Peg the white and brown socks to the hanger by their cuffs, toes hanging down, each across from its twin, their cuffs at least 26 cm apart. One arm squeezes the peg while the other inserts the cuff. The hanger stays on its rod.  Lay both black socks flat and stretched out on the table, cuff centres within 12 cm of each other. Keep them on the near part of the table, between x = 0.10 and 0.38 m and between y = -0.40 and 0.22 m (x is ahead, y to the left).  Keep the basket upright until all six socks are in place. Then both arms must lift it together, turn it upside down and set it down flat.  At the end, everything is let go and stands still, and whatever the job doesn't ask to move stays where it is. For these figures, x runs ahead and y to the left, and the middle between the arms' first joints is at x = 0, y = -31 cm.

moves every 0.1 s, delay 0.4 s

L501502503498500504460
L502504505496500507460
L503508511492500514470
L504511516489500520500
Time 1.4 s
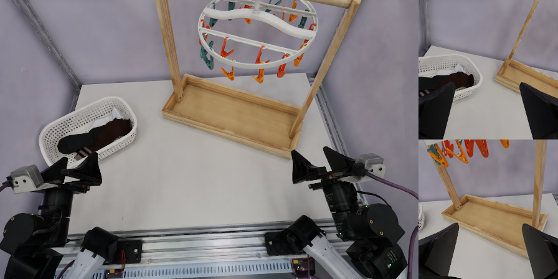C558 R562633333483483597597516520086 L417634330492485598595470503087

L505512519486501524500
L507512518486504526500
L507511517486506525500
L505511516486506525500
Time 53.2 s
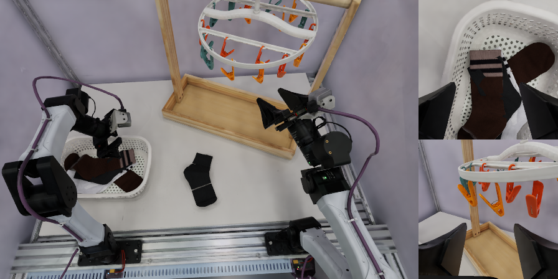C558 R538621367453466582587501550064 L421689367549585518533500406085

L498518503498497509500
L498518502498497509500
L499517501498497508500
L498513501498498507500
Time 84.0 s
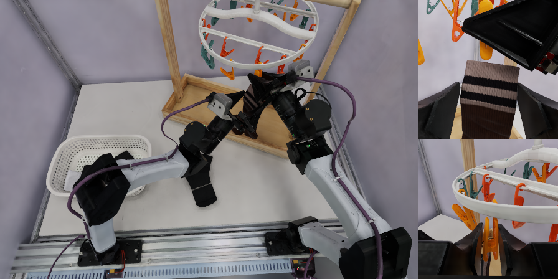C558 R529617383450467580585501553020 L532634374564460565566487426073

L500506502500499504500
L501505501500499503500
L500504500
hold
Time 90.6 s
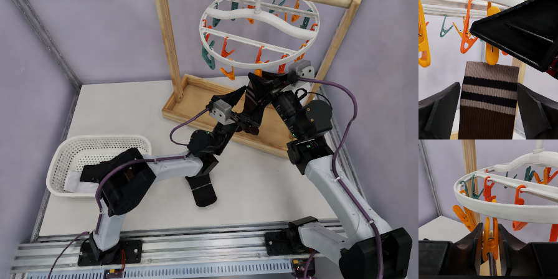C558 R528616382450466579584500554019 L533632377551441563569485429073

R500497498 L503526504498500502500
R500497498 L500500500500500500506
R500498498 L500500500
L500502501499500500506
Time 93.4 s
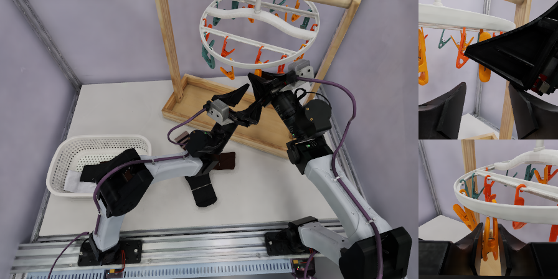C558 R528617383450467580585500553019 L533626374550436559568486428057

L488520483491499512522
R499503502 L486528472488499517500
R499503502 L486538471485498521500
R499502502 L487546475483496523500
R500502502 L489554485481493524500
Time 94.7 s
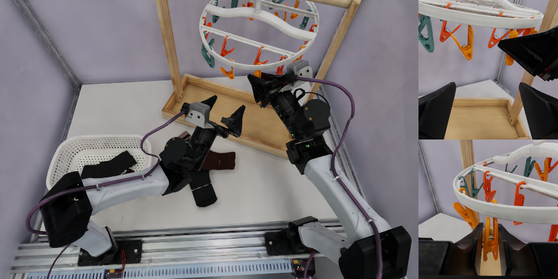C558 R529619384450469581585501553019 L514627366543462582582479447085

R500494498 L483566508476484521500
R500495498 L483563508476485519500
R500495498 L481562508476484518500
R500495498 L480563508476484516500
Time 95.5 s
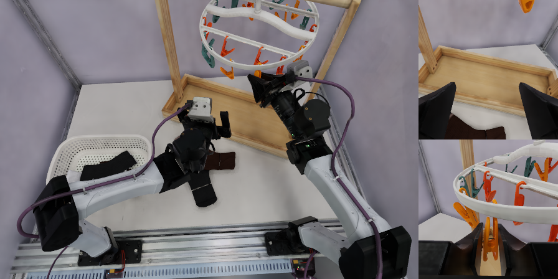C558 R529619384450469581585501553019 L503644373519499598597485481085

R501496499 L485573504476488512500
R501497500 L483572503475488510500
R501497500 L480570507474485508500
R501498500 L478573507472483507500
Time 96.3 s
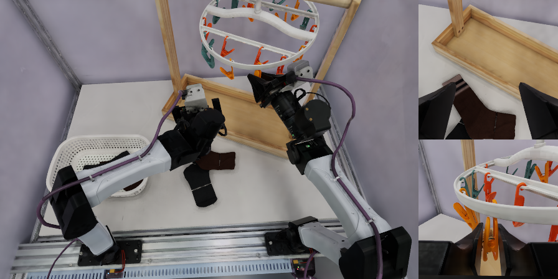C558 R528618383450468580585501553019 L493657380492530595598484514085

L475576494467483504500
L480566489472488505500
L481563487473489505500
L482560485474491505500
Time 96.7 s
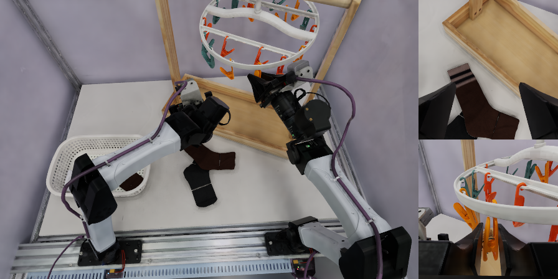C558 R528618383450468580585501553019 L487667386476549584592483536085

L483556488475490504500
L484552488478493505500
L485551486479493506500
L487549484479495507500
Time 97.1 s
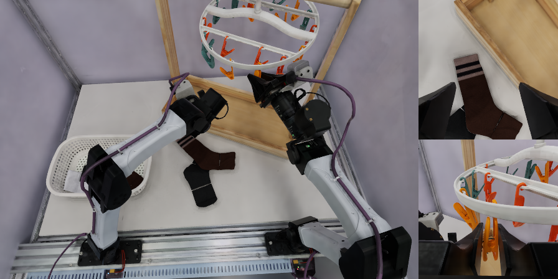C558 R528618383450468580585501553019 L483675389469561573586485549085

L489547485480495506500
L487548486480495506500
L485548485480494507500
L486546486480494506500
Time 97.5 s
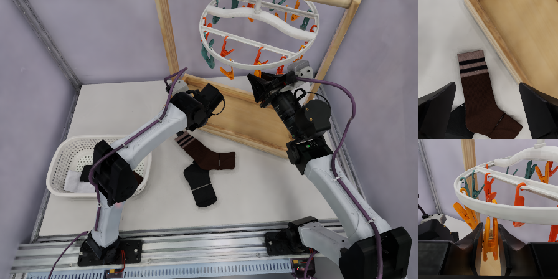C558 R528618383449468580584501554019 L480680390466569563581487558085

L488544485481495506500
L488542483482497507500
L489540481484498508500
L491537481485499508500
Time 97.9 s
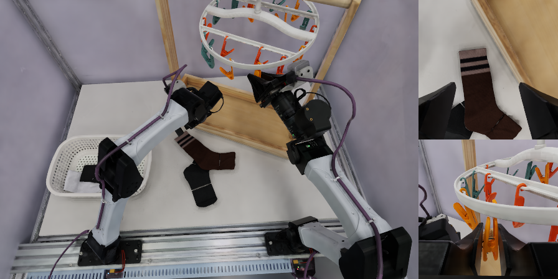C558 R528618383449468580584500554019 L479683392464574558577489562085

L492536482486500508500
L492536483486500508500
L493534484487500507500
L493526487490500506500
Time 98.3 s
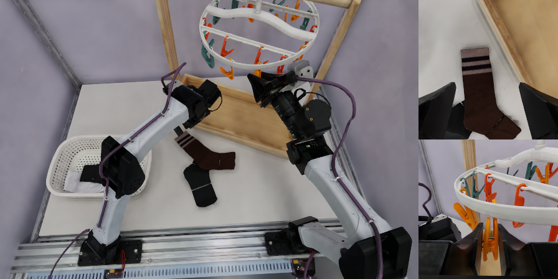C558 R528618383449468580584500554019 L478685392463576554575490565085

L494514490493500504500
L496504494497500502500
L498500497
hold
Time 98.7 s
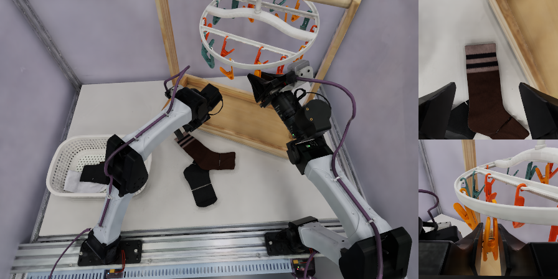C558 R528617383449467580584500554019 L477692390461579548575498566085

hold
L500498501
L501497502
L501497502
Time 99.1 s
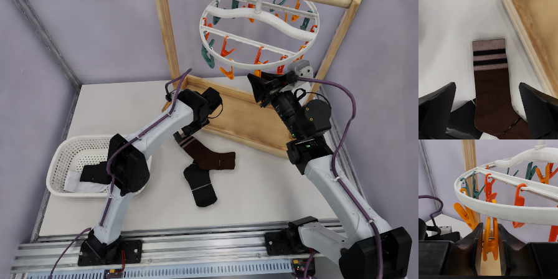C558 R528617383449467580584500554019 L476695387459580543575503566085

L501496502
L501496502
L501496502
L500496501
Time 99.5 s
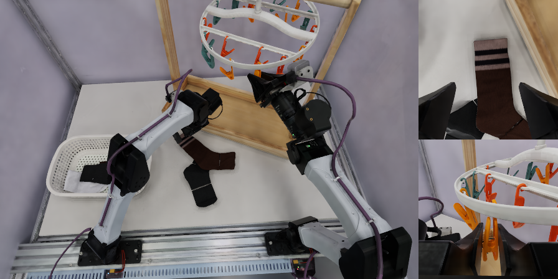C558 R528617383449467580584500554019 L476695387458580543575504566085

L501496501
L500496501
L500496502
L500496502
L500496501
L500497501
R500500500500500500536 L499502504498499497500
R500500501500500500536 L497508507496499495500
R500500501500500500533 L494517512491497491500
L493524515488497489500
L495528513487498489500
L499532510486499490500
L503535505486501492500
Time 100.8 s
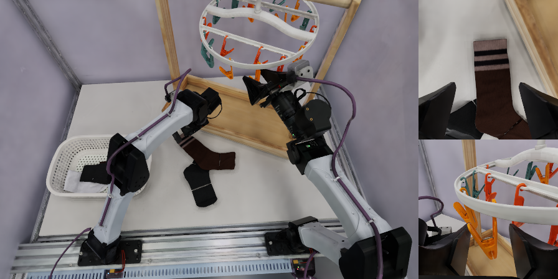C558 R528617383449467580584500554053 L475696388459581542574503567085

L505531504487502493500
L504527502489502494500
L502524503490501495500
L501523501490501496500
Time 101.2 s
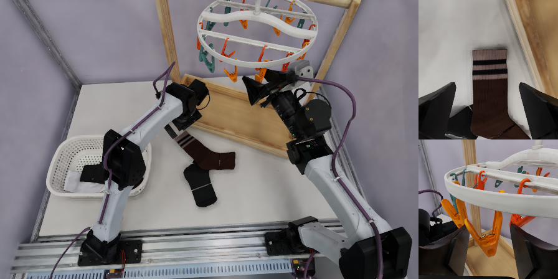C558 R528617383449467580584500554054 L471698392465587535570500571085

L501523502491501496500
R500501500 L500522499491502498500
L500519497492502499500
R501501499 L501517496494502499500
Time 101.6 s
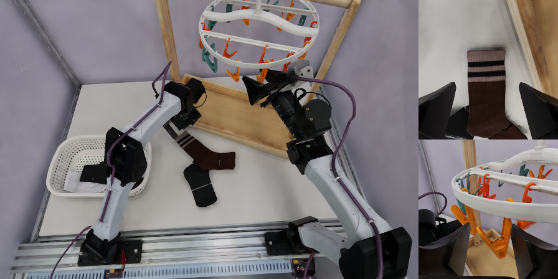C558 R528617383449467580584500554054 L471703395472591529570499572085

R501501498 L501515495494502500500
R501501497 L500516495494502500500
R501501496 L500515494494502501500
R501501497 L500515496494502501500
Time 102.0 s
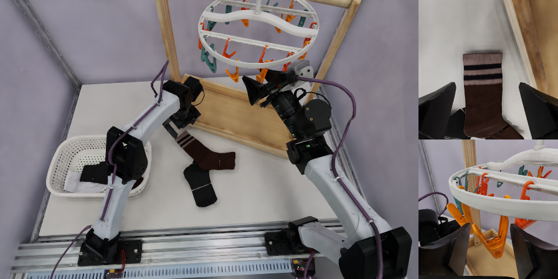C558 R528617383449467580584500554054 L471705396474593527569498572085

R501501497 L499513497495501501500
R501501497 L499507498
R501501497
R501502497 L500493501
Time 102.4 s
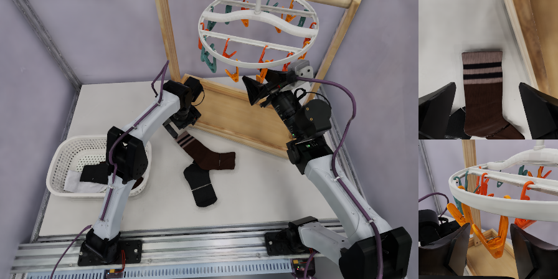C558 R528617383449467580584500554054 L472706395475594525570499571085

R501503498 L501493502
R500505499 L501495501
R500507501 L500496501
R499507501 L500498500
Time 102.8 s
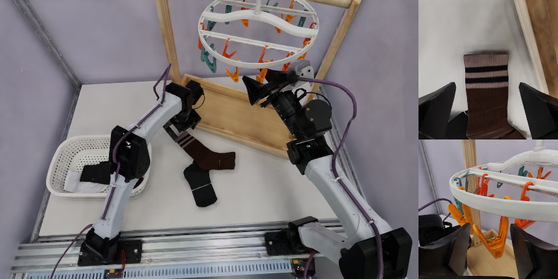C558 R528617383449467580584500554054 L472710394474594521571504571085

R499507501
R499507501
R499506501
R499504501
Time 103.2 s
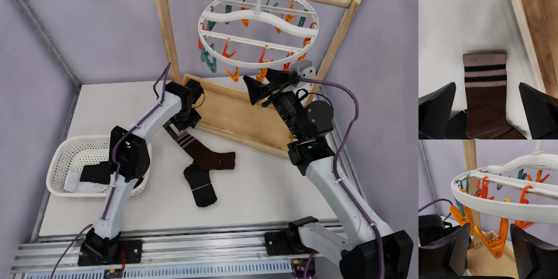C558 R529616382450466579584500554054 L472709395475594521571503571085

hold
hold
hold
hold
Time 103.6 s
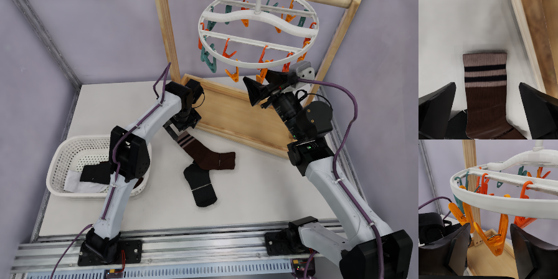C558 R529617382449467580584500554054 L472709395475594521571503571085

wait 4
L500504499
L501510498501499500500
L501514498
L502515502
L503512506503498499500
L503508507504498498500
L503506507504498499500
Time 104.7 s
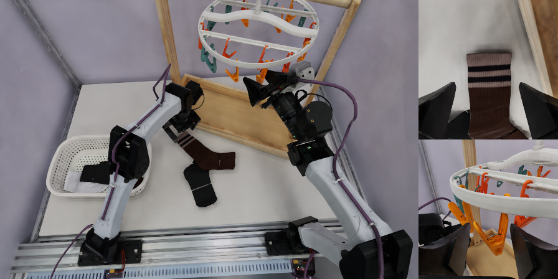C558 R529617382449467580584500554054 L471710394474594520571505571085

L502509505503498499500
L502509505502498499500
L501510505
L501507505
